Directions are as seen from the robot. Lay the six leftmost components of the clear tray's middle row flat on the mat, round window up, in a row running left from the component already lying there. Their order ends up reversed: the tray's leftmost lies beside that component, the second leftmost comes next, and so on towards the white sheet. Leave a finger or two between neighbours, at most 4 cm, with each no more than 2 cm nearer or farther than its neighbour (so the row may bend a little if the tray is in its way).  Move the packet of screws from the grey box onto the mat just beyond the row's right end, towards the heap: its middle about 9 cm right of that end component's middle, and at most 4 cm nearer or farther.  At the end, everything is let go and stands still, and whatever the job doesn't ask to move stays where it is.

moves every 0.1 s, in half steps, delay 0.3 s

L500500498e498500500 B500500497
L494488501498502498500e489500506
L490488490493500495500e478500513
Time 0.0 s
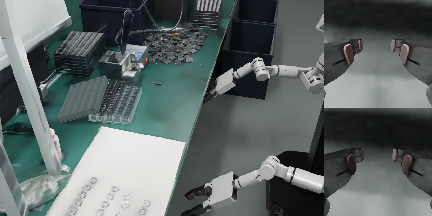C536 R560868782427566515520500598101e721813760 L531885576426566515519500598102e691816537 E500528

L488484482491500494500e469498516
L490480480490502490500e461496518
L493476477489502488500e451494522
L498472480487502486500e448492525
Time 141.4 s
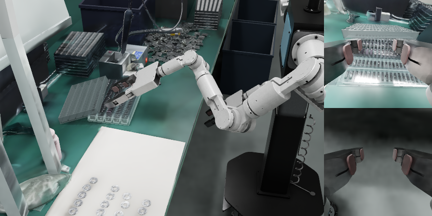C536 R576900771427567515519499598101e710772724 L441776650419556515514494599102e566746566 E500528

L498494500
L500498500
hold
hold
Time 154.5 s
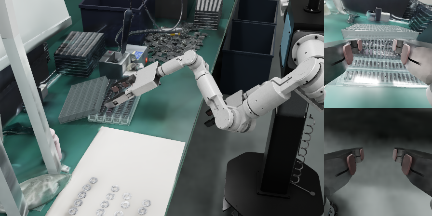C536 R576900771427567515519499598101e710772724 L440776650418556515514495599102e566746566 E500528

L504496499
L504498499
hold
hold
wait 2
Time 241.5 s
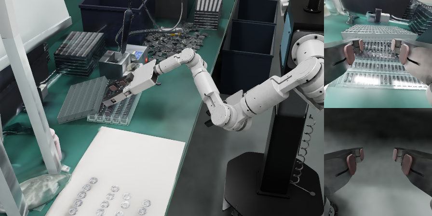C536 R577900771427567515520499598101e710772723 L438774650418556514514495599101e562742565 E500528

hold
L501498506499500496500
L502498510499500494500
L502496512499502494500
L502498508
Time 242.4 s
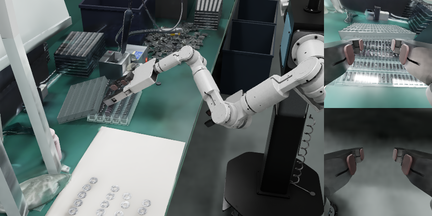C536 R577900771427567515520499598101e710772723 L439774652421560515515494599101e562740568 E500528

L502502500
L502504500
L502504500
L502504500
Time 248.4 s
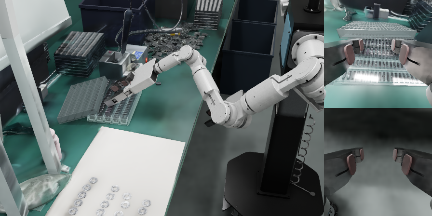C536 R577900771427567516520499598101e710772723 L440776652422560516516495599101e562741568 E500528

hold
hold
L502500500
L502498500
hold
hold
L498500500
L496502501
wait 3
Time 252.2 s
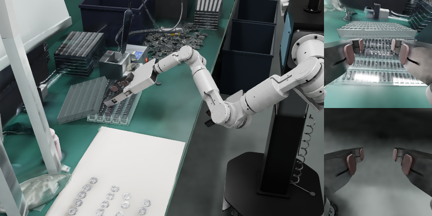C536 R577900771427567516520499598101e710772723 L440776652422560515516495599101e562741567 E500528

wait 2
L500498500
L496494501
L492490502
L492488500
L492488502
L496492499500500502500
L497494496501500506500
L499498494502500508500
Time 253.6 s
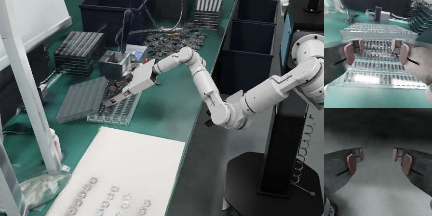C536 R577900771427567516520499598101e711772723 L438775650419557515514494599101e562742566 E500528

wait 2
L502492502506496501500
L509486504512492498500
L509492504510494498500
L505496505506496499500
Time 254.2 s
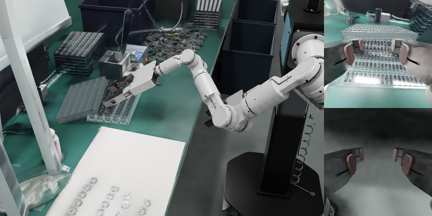C536 R577900771427567516520499598101e711772723 L438774650418556515513493599101e563743565 E500528

L504500501504496499500
L505498503506496499500
L505498503506498499500
L502500502
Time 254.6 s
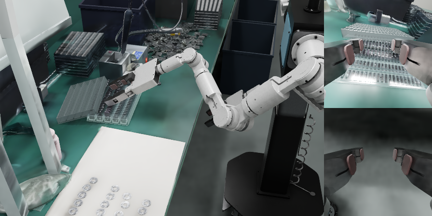C536 R577900771427567516520499598101e710772723 L440772651418556515510487599101e564744567 E500528

L502504500
L502504500
L500504500
L500504500
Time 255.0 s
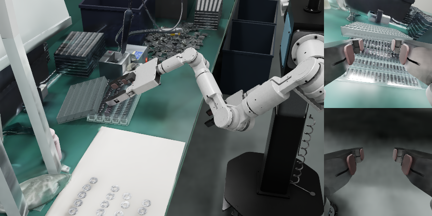C536 R577900771427567516520499598101e710772723 L441773652419556516508485598101e565745567 E500528

L500506500
L500506500
hold
hold
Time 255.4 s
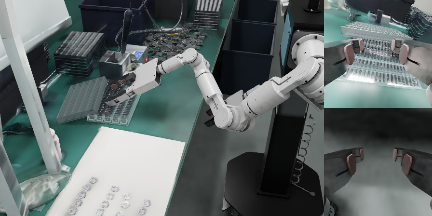C536 R577900771427567516520499598101e710772723 L441773652418555516508485598101e565746567 E500528

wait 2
L502496498
L501492496
L499494496
hold
L500502500
L500506500
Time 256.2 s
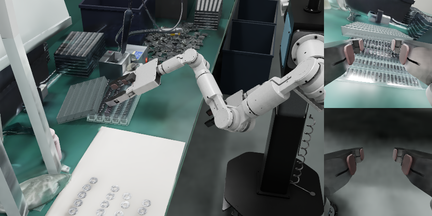C536 R577900771427567516520499598101e710772723 L441773651418555516508484598101e565746566 E500528

L500504500
L500504500
L500504498
L498504498
L496504501
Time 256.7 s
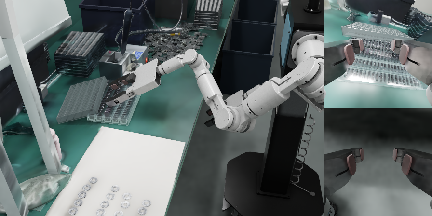C536 R577900771427567516520499598101e710772723 L441773651418555516508484598101e565746566 E500528

L496502501
L494502501
L494502501
L496502501
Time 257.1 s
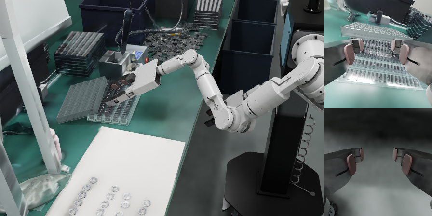C536 R577900771427567516520499598101e710772723 L440773651418555516509484598101e565746566 E500528

L496502501
L496502501
L496502501
L496502501
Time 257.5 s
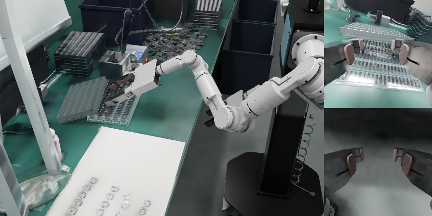C536 R577900771427567516520499598101e710772723 L439774652418555516509485598101e565746566 E500528

hold
hold
hold
hold
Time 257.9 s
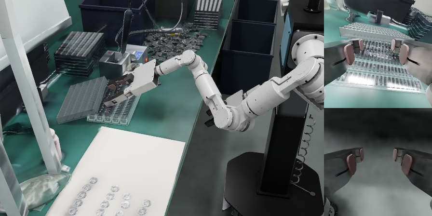C536 R577900771427567515520499598101e710772723 L438774652418555516509485598101e565745566 E500528

hold
hold
L502500502
L504498501
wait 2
L498502500
L496504501
hold
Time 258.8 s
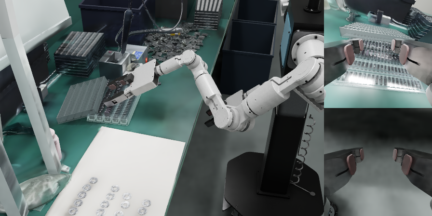C536 R577900771427567515520499598101e710772723 L438774651418555516509485598101e565745566 E500528

hold
L502498500
L504498499
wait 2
L498500500
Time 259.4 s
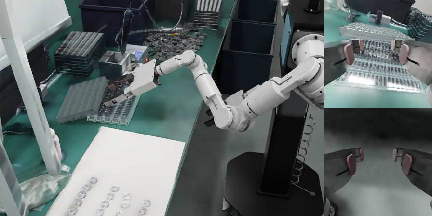C536 R577900771427567515520499598101e710772723 L438774652418555516509484598101e565745566 E500528

L496502501
hold
hold
hold
L502498500
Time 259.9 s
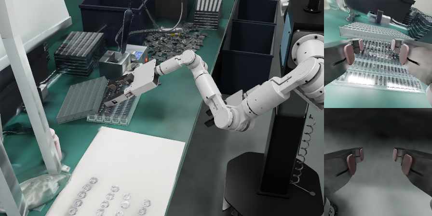C536 R577900771427567515520499598101e710772723 L438774652418555516509484598101e565745566 E500528

L504496499
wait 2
L498502500
L496504501
hold
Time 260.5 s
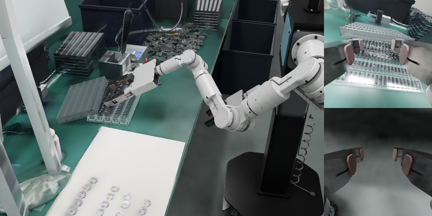C536 R577900771427567515520499598101e710772723 L438774651418555516509484598101e565745566 E500528

hold
hold
L504498499
L504496499
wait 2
L500500500
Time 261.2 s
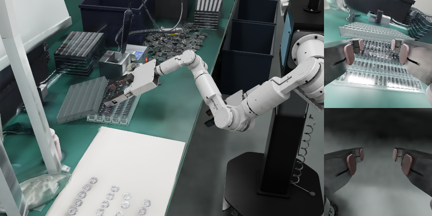C536 R577900771427567515520499598101e710772723 L438774652418555516509484598101e565745567 E500528

L498502500
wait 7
L499500496499500496500
L501498496498500492500
L500496498
hold
L498500500
L496502501
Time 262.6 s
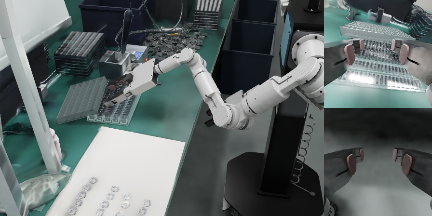C536 R577900771427567515520499598101e710772723 L438774651420558516508485598101e564743567 E500528

hold
hold
L500500500499500494500
L502498500498500490500
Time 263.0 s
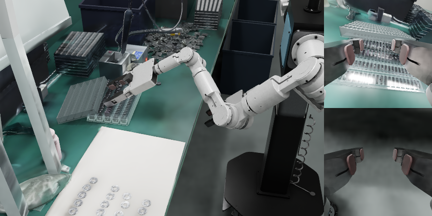C536 R577900771427567515520499598101e710772723 L438774651420558516508485599101e563742568 E500528

L500496502
Le491490498
L498500500e491490496
L496502499
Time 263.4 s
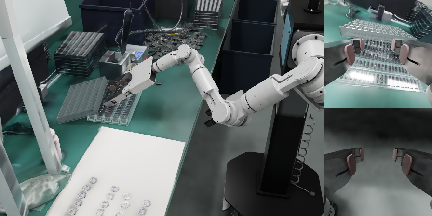C536 R577900771427567515520499598101e710772723 L438774651422561515507485599101e562740569 E500528

hold
hold
L502500500
L504498499
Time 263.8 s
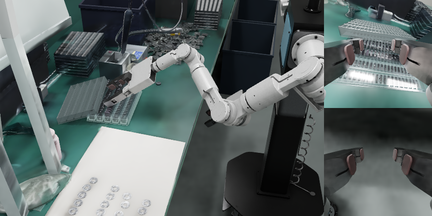C536 R577900771427567515520499598101e710772723 L438774651422561515507485599101e561739569 E500528

L502498500
hold
L498502500
L496504501
hold
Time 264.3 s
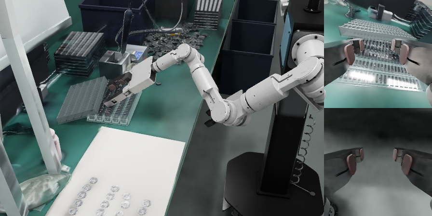C536 R577900771427567515520499598101e710772723 L438774651422561515508485599101e561739568 E500528

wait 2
L502500500
L502498500
Le493492495
hold
L498500498
L498502498
L498502500
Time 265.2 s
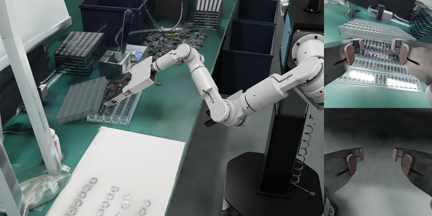C536 R577900771427567515520499598101e710772723 L438774651423561515507485599101e561739568 E500528

hold
hold
L502500498
L504496497
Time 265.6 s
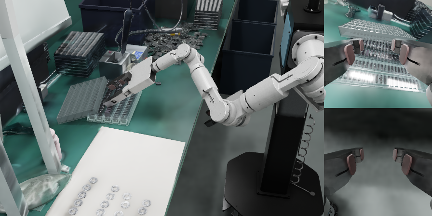C536 R576900771427567515520499598101e710772723 L438774651422561515507485599101e561739568 E500528

hold
hold
L498502500
L496504501
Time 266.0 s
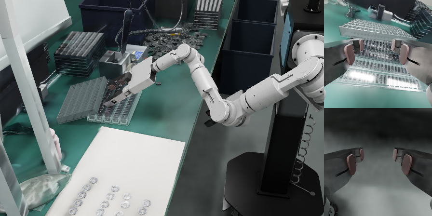C536 R576900771427567515519499598101e710772723 L438774651422561515507485599101e561739567 E500528

hold
hold
hold
hold
hold
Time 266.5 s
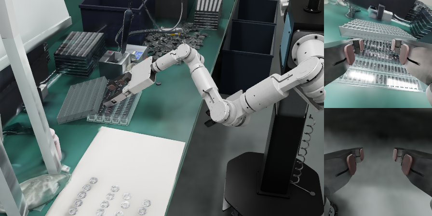C536 R576900771427567515519499598101e710772723 L438774651422561515507485599101e561738568 E500528

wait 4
L502500502
L502498502
L498494500
L494490501
L492488502
L492488502
L498494500496502503500
L502498498495502505500
L501500496497504505500
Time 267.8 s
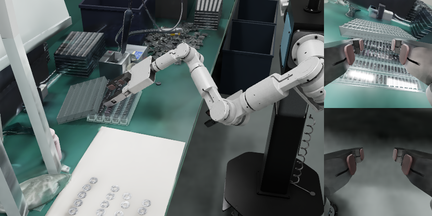C536 R576900771427567515519499598101e710772723 L438774651423562515507485599101e560738568 E500528

L503500495497504505500
L503500493495504505500
L503500495495504505500
L501502496495504505500
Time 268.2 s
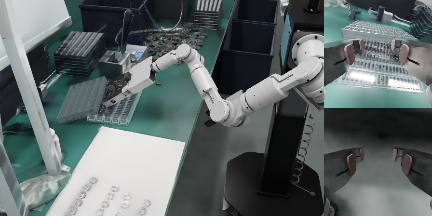C536 R576900771427567515519499598101e710772723 L437773649421560514509488599101e560739566 E500528

L501502496493504505500
L501502496493504507500e516522497
L500502498497504505500e516522501
L502506498
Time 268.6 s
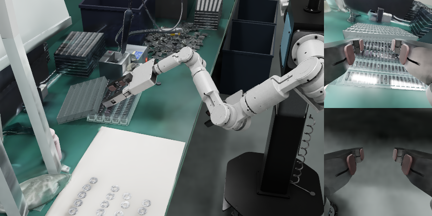C536 R576900771427567515519499598101e710772723 L438774648419558514512492599101e561741564 E500528

hold
hold
hold
hold
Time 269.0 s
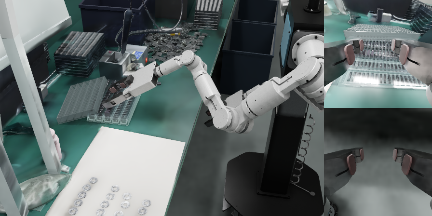C536 R576900771427567515520499598101e710772723 L438775648419556515514494599101e563743564 E500528

L501496506503496495500
L502492510508492490500
L497490515510492490500
L490496512510492490500
L492496510507494493500
L498500502
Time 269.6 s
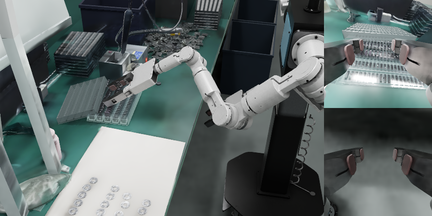C536 R576900771427567515519499598101e710772723 L438773650421559514510489599101e562741567 E500528

L504504501e491494487
L506508499e491496483
L503506495
L502504498
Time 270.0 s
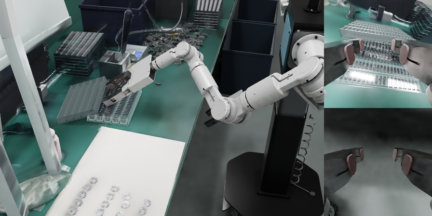C536 R576900771427567515519499598101e710772723 L438774651423562514506485599101e561738570 E500528

L502502500
L502502500
L500504500
L498504498
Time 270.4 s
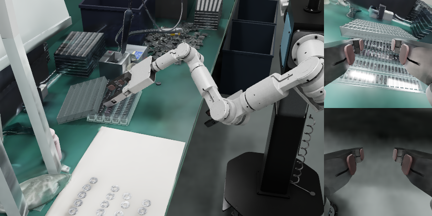C536 R576900771427567515519499598101e710772723 L438774651422562514506486599101e561738569 E500528

L498502498
L496502499
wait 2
L502500500
L504498499
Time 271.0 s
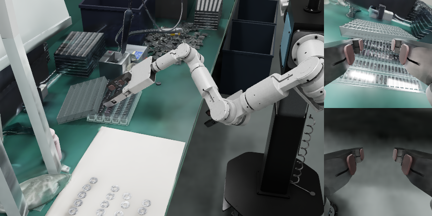C536 R576900771427567515519499598101e710772723 L438774651422561514507486599101e561738569 E500528

hold
hold
L500502500
L498502500
hold
hold
L502498500
L504498499
hold
hold
L498500498
L496502499
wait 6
L502498502499500496500
L505498503499500494500
hold
hold
hold
L498500500
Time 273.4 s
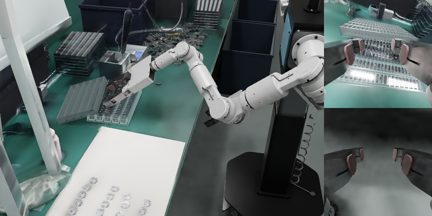C536 R576900771427567515519499598101e710772724 L438774651424563514506486599101e560737569 E500528

L498502500
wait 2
L500498500
L502496500
hold
Le495494493
L498502500e495494493
L496502501
hold
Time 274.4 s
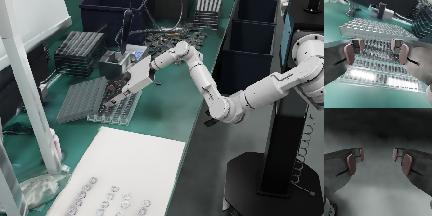C536 R576900771427567515519499598101e710772724 L438774651424563514506486599101e560736569 E500528

hold
L502498500
L504498499
hold
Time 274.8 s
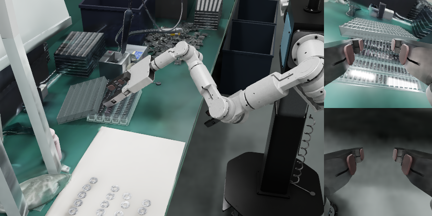C536 R576900771427567515519499598101e710772724 L438774651424563514506486599101e559735569 E500528

hold
L500500500
L498502500
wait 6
L502498500
hold
L498494500
L494490501
L492486502
L492486502
L498490498498502502500
L501494496497504505500
L503498495495504505500
L504498497495504505500
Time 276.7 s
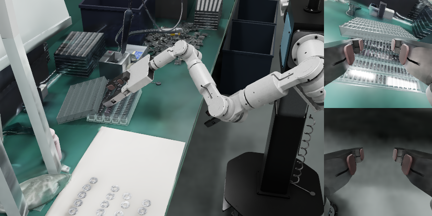C536 R576900771427567515519499598101e710772724 L437774651424564513506486599101e559735569 E500528

L506498497497504505500
L506498497497504505500
L504498497
L501500496495504507500
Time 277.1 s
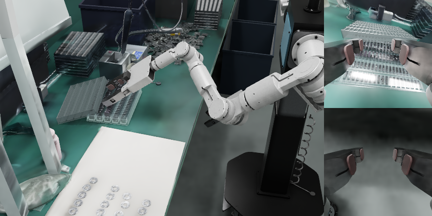C536 R576900771427567515519499598101e710772723 L437773650422561514509489599101e559736567 E500528

L501500496492506512500e518534490
L503504495494506509500e522534496
L506506499
hold
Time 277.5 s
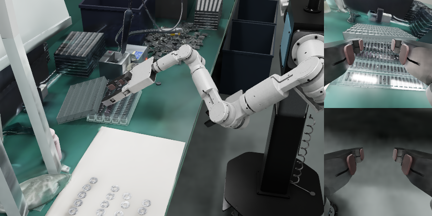C536 R576900771427567515519499598101e710772723 L437773649419557514513494599101e560739565 E500528

hold
hold
L500496488500500508469
L499492476497502517469
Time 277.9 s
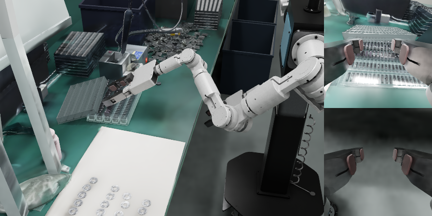C536 R576900771427567515520499598101e710772723 L438772649418555515515495599086e563744562 E500528

L501498473497504517500
L502502477499502515500e538550476
L501502484498500509500e539542500
L505508487500502510486
L505502485502502518484
